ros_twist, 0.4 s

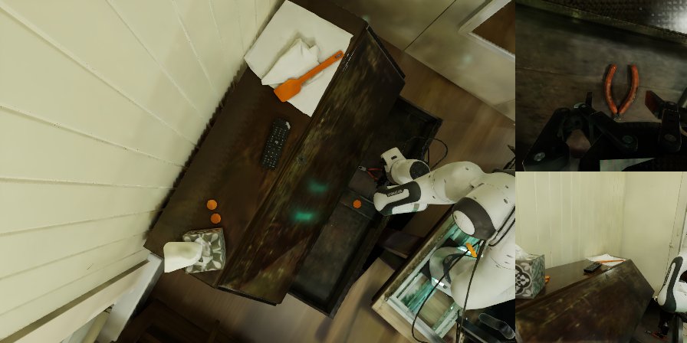R 387 -121 -83, 11 3 -99, -41 91 -1, 75. Camera 701 264 1672, 3 -3 -100, -75 -67 0

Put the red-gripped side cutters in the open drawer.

twist: {linear: {x: 0.000, y: 0.001, z: 0.205}, angular: {x: 0.00, y: 0.00, z: 0.00}}
gripper: {position: 0.075}
